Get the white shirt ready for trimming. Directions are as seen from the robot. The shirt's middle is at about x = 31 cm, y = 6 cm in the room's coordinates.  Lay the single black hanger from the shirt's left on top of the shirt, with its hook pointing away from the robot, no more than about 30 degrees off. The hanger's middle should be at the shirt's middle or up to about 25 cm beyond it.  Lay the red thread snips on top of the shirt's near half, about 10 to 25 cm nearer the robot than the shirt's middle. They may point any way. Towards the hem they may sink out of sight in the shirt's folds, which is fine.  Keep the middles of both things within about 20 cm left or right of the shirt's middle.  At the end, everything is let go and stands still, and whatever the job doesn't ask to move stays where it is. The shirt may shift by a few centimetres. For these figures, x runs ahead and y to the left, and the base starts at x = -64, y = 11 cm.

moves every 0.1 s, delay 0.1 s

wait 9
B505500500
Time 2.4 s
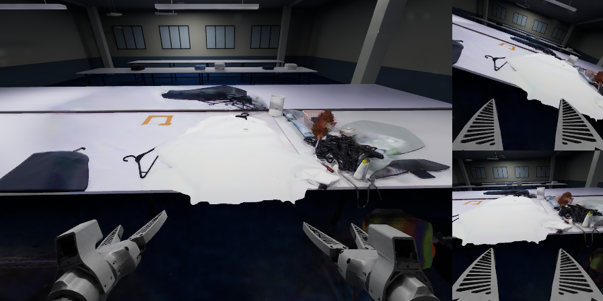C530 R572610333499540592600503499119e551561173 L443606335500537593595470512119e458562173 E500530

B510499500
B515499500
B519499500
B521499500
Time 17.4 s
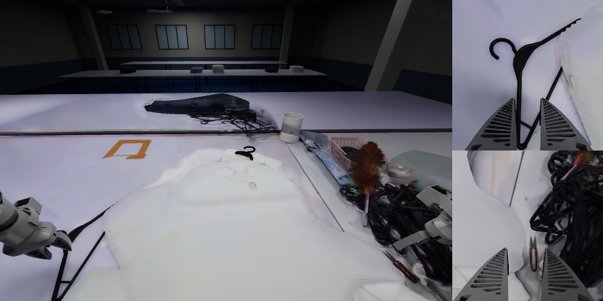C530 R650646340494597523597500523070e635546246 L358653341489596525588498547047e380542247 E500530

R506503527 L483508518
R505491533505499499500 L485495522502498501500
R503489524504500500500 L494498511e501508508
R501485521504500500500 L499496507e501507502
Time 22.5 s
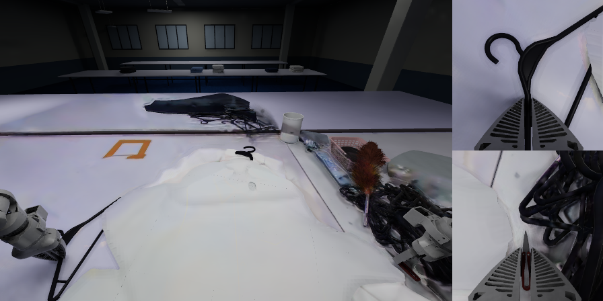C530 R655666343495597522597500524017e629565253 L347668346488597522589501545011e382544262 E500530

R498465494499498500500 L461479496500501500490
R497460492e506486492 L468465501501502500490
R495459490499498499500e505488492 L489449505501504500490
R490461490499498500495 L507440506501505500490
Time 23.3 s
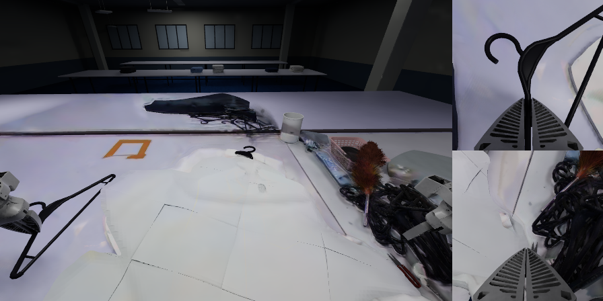C530 R645635343494597525595498531000e633556248 L342633350489595528594501534011e381525260 E500530

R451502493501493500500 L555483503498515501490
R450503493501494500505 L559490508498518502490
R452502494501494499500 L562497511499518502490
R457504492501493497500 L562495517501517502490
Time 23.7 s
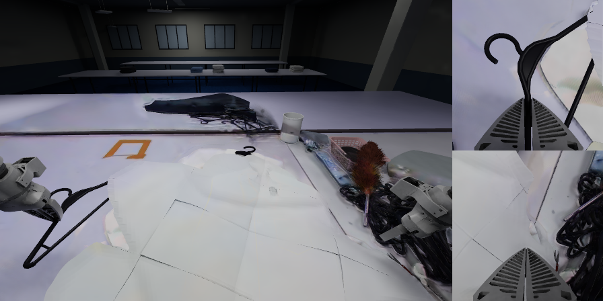C530 R625634342491596527592498539000e633557246 L363625355493595529599503514011e381523258 E500530

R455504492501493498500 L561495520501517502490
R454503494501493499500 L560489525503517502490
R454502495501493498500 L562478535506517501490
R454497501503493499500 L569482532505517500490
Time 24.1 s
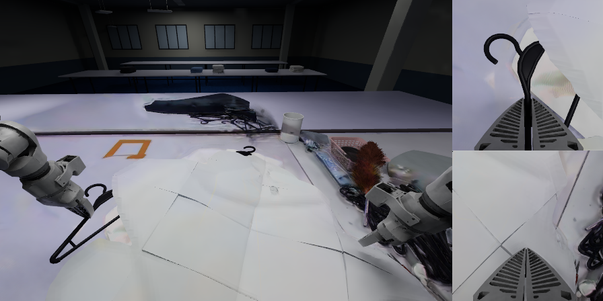C530 R606637338490596526588496547000e634554246 L385626360496596529599508490011e381524262 E500530

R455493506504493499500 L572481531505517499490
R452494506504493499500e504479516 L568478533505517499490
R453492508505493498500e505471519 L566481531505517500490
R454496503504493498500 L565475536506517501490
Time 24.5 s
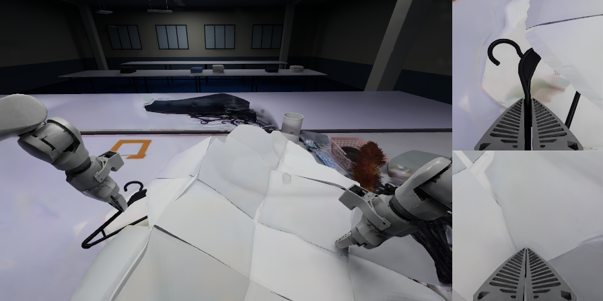C530 R587636338489595528584494554000e634551252 L412625368503595531594507468011e383526273 E500530

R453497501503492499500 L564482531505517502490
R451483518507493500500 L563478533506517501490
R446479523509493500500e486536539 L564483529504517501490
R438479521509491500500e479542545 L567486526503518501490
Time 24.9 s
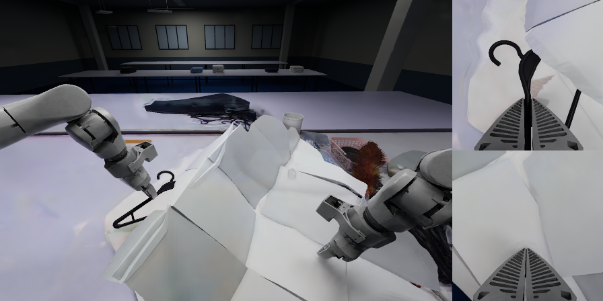C530 R570641332488596525579494561000e633553262 L439622378509594533583511445011e389524289 E500530

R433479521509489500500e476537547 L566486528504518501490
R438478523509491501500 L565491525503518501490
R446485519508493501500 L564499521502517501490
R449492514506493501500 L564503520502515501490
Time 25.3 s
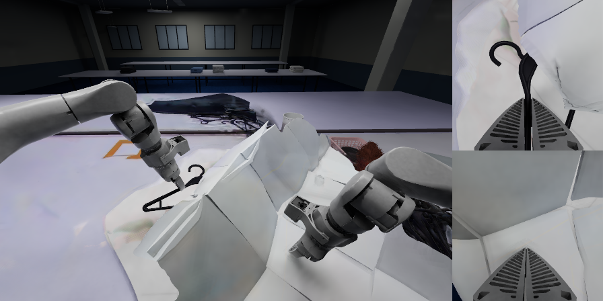C530 R550640332486595528572490569000e626562275 L461620387514593534569515429011e398522303 E500530

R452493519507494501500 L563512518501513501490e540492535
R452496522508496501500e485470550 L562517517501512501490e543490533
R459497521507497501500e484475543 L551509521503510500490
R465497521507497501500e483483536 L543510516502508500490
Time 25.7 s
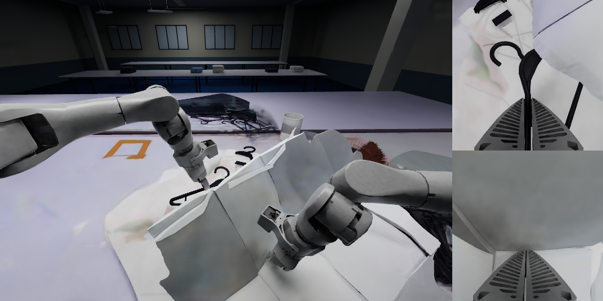C530 R532644332484594529566488574000e621556290 L486626395519592533554518418011e413521316 E500530

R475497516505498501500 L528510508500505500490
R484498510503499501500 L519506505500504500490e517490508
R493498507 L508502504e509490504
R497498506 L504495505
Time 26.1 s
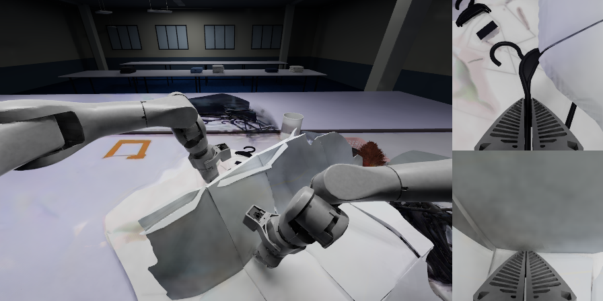C530 R525645335483593532564486575000e617553297 L493630397520593532549518415011e421520321 E500530

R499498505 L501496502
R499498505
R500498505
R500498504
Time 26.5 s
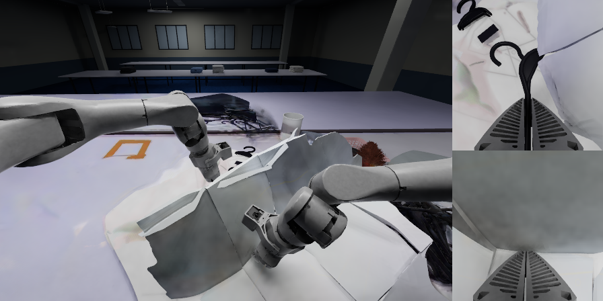C530 R524645335482593532564486575000e617553298 L494629398521592532549519415011e421519321 E500531

R500498504
R500497504
R500497504
R500498504
R500498504
R500498504
R500498504 E500649
R500498504 E500649
R500498504 E500609
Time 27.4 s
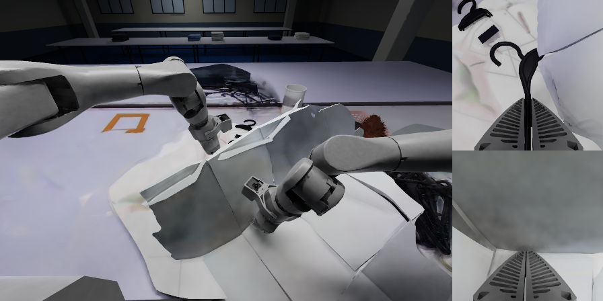C538 R522642333483593533565486575000e614550296 L492626396521592532549519415011e419516320 E500541

R500498504 E500536
R500498504
R500498504
R500496503
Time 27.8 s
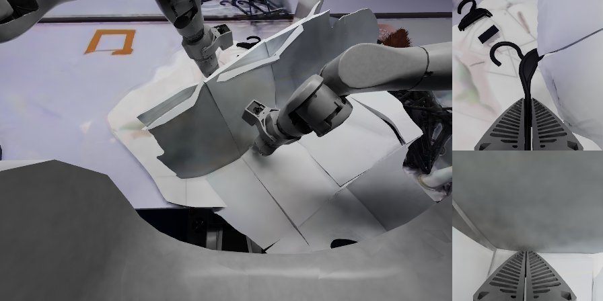C560 R526638337482593533564486575000e619546300 L496622400521592532549519415011e423512323 E500559

R500494503
R499490503501500500514
R500486503501500500506
R500479504501500501540
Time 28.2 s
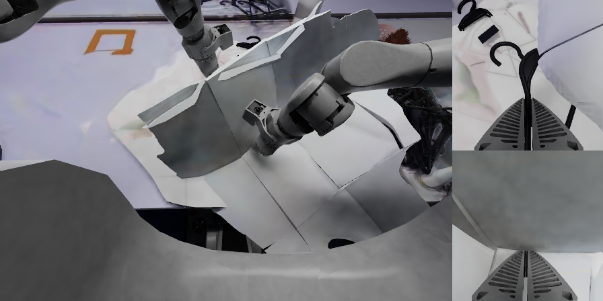C560 R527637337483593532564486575005e619543301 L496622400521592532549519415011e423512323 E500559

R500476502501500501537
R501478502502500501540e504475505
R501481503502500500530e503475505
R499483506502501501528
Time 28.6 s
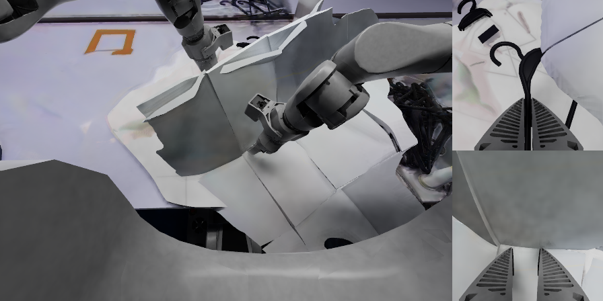C560 R528630335483593532564486576056e620537302 L496622400521592532549519415011e423512323 E500559

R498488505502500501516
R499494502501500500507
R499496502e500490503
R499497503e500491503
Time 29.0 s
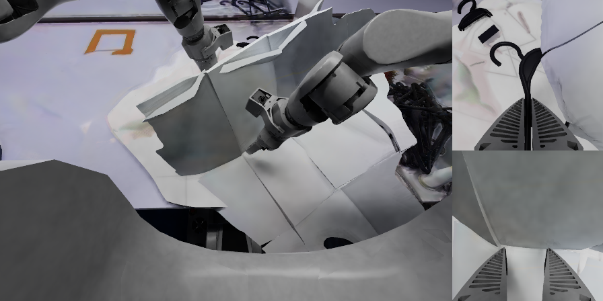C560 R528628335483593532564486575076e621533303 L496622400521592532549519415011e423512323 E500559

R497495505
R498496504
R498497503
R498498503
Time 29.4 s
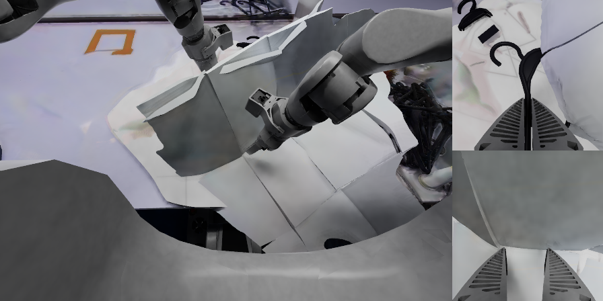C560 R528627336483593533564485575076e620532304 L496622400521592532549519415011e423512323 E500559

R499498502
hold
hold
hold
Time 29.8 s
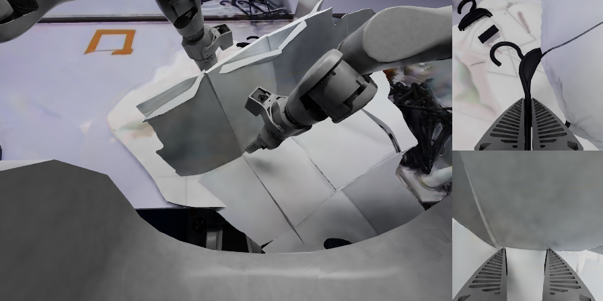C560 R527627336483593533564485575076e620531304 L496622400521592532549519415011e423512323 E500559

hold
L496500500
L492500499
L483500497
L477500496
L472498496e480488488
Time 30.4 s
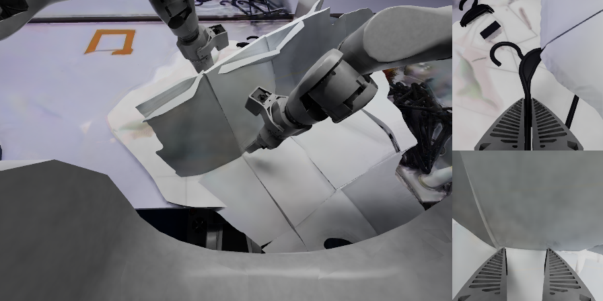C560 R527627336483593533564485575076e620531304 L491622399520593532549519415011e420511321 E500559

L471498496e480487487
L471494498
L471495498
L471497496
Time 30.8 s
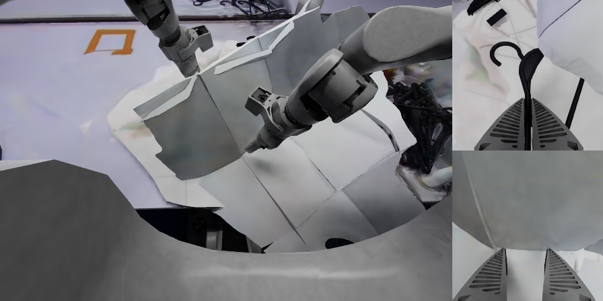C560 R527626336483593533564485575076e620531304 L479622397520593532549519415011e412508316 E500559

L472497496
L476498497
L481498497
L488499498
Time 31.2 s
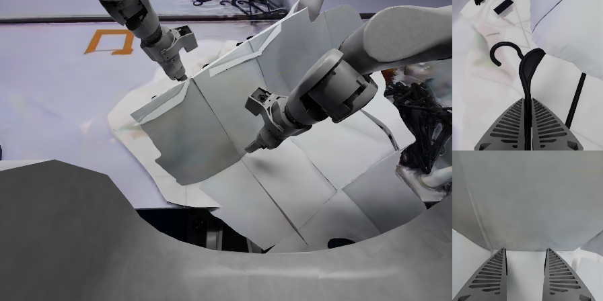C560 R527626336483593533564485575076e620531304 L467621396520593532549519415011e405506311 E500559

L493499499
L498500499
hold
hold
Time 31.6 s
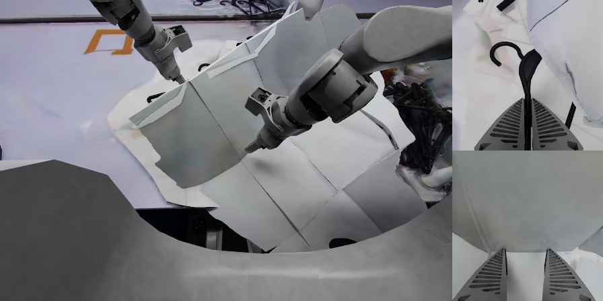C560 R527626336483593533564485575076e620531304 L465621395520593532549519415011e404506309 E500559

hold
hold
hold
hold
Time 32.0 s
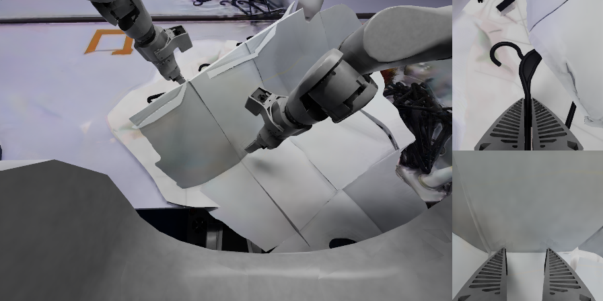C560 R527626336483593533564485575076e620531304 L466621395520592532549519415011e403506309 E500559

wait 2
L499500501500500498490
L498501502500500496490
L495502504500499491490
L492503506500499487490
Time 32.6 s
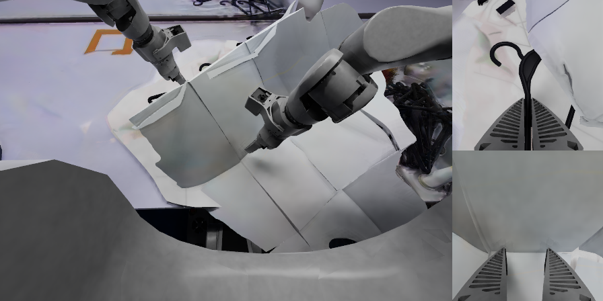C560 R527626336483593533564485575076e620531304 L466621396525591532549516415011e402507308 E500559

L489504507500499485490
L489504507500499484490
L489505506500499484490
L488505506500499485490
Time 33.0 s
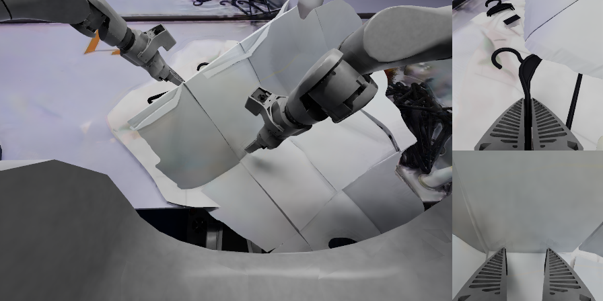C560 R527626336483593533564485575076e620531304 L464621398544584532552506415011e396510302 E500559

L490505505499499488490
L492504505499499490490
L496502504500499492490
L497502503500499495490
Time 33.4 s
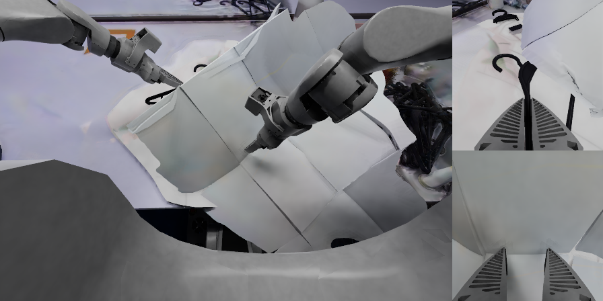C560 R527626336483593533564485575076e620531304 L460623400557576532552497415010e395515300 E500559

L499501501
L499500502
hold
hold
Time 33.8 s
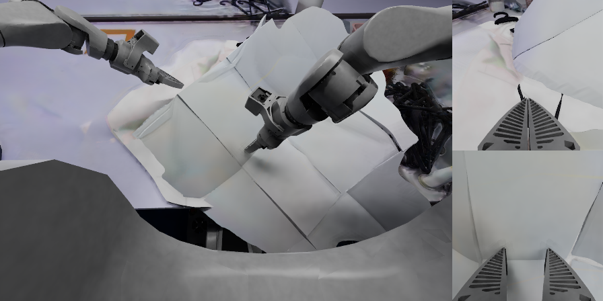C560 R527626336483593533564485575076e620531304 L460623400559574532552495415000e395516300 E500559

L500500500
hold
hold
hold
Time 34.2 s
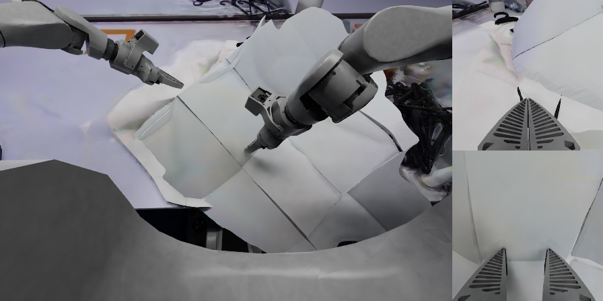C560 R527626336483593533564485575076e620531304 L460623400559574532553495415000e395516300 E500559

hold
hold
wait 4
L499498499499501503514
L498497497498501505510
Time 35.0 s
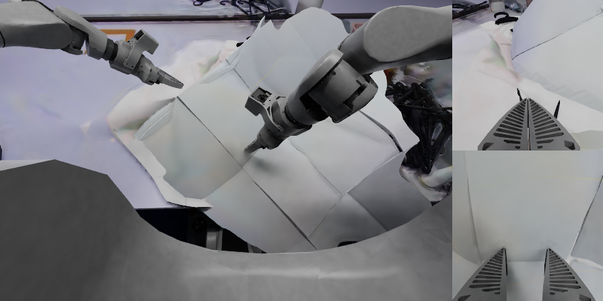C560 R527626336483593533564485575076e620531304 L459623400558575532553495415001e395515300 E500559

L495494494496502511534
L492493490494504515526
L492489490493504517540
L492488490493504517530
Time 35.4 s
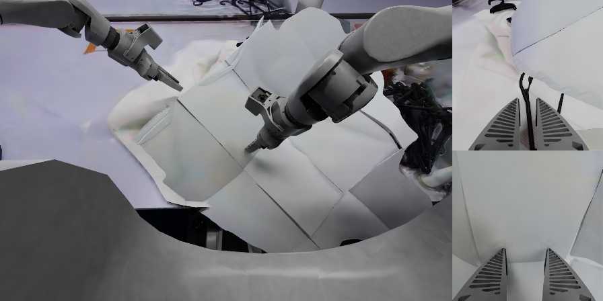C560 R527626336483593533564485575076e620531304 L457621397547585525550498414038e397510302 E500559

L494489492494504515534
L495490493495503512521
L497493495497502508516
L497496498498501506508
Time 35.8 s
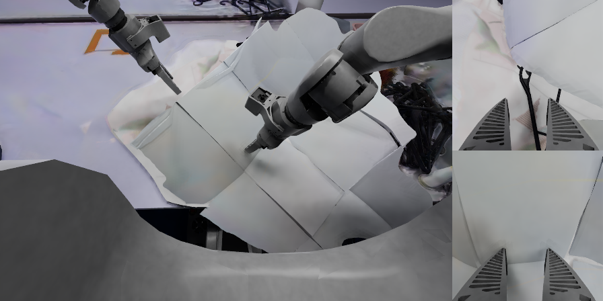C560 R527626336483593533564485575076e620531304 L455618394532593517547500412078e402504308 E500559

L498499498499500503500
L498500499
L497500499
L498500499
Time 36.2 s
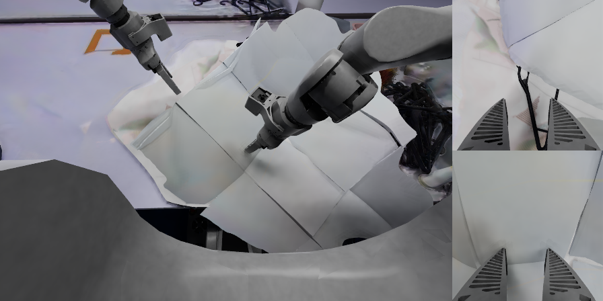C560 R527626336483593533564485575076e620531304 L455617394528595516546501411083e404503309 E500559

hold
hold
hold
hold
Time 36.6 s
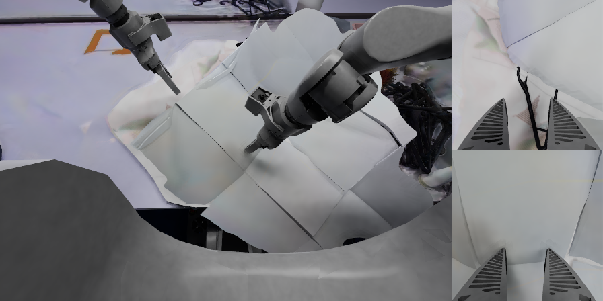C560 R527626336483593533564485575076e620531304 L454617394528595516546501411083e404503309 E500559

hold
hold
hold
hold
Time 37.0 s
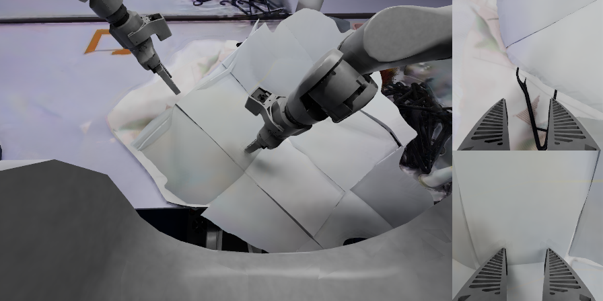C560 R527626336483593533564485575076e621531304 L454617393528595516546501411083e404502309 E500559

hold
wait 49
R507495502499503501495 L499502500500498500500
R514491504499505501495 L497504500501496499500
R533483510498510501490 L492509500503492498493
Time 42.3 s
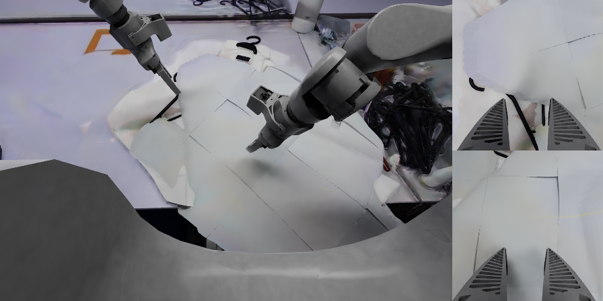C560 R529626337483593533566486574074e622530302 L454617393528595516548501412083e403503308 E500559

R548477513496515501490e527479464 L489513499504489497493
R561484518496518502490e529485453 L485516497504487497490
R565494521497519502490 L484517496504487497495
R570501518496520501490 L484518495504486497492
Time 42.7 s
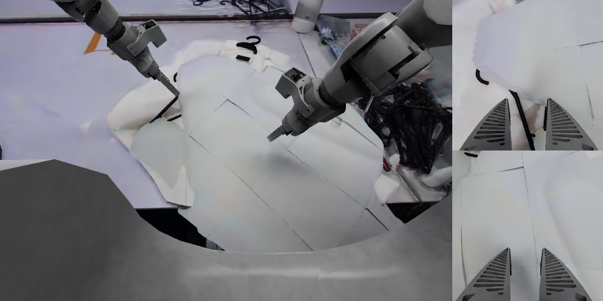C560 R548620341487594530580492560057e631526288 L451621394530592526560503420072e397507302 E500559

R569503515495520501490 L485518496504486497495
R567504513495519502490 L486516497505487497491
R564504512495518502490 L487515498505487497494
R555503511496516502490 L489513498504489497494
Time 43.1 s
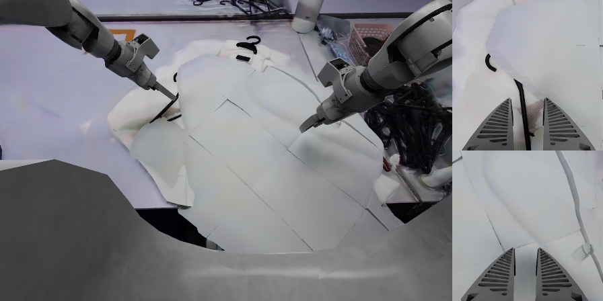C560 R574623345493597525593498537041e636526273 L446627392528589537575505433060e391511295 E500559

R546489525502513501490 L490511499503491497500
R535483529504510501490e501484491 L493507500502494498500
R525482528504507501490 L495504500502496499500
R511489516503503500490 L498501501
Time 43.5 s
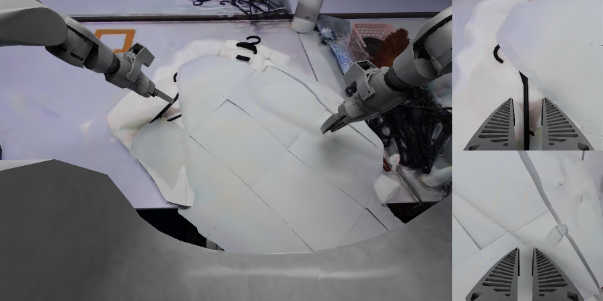C560 R589624348495597522598500522024e637522267 L443631392526586543581504442055e389514290 E500559

R504498503501500499490 L498501501
R502500499500500499491 L499500502
R501500499500500500495 L499500502
L499500502
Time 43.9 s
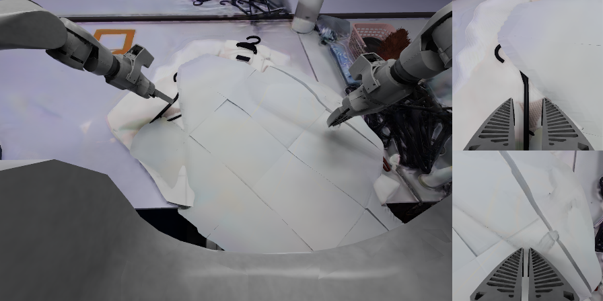C560 R591623350495597524598500521008e637521267 L443631391526586544582504443055e389514290 E500559

R500498502 L499500502
hold
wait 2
R501502500
R501505499
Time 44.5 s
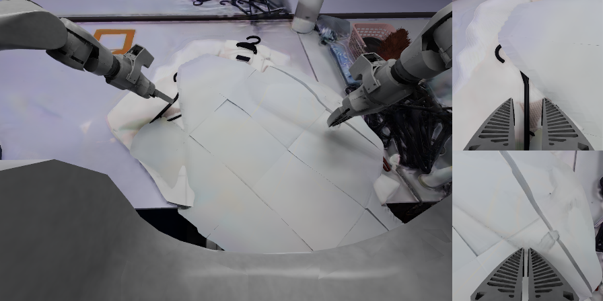C560 R591622350495597524598500521008e637521267 L443631392526586544582504443055e389514290 E500559

R500507499
R500506498e500494503
R500508496e500493503
R501501505
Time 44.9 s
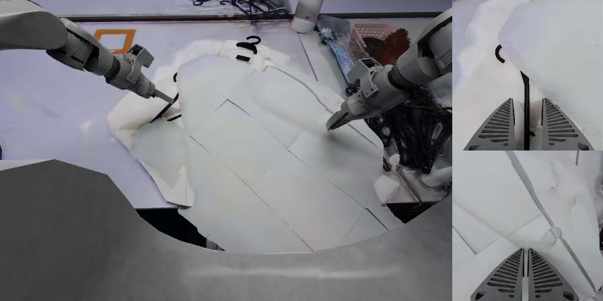C560 R591625349495597523598500521008e637521267 L443631392526586544582504443055e389514290 E500559

R500500500
R500500500
hold
hold
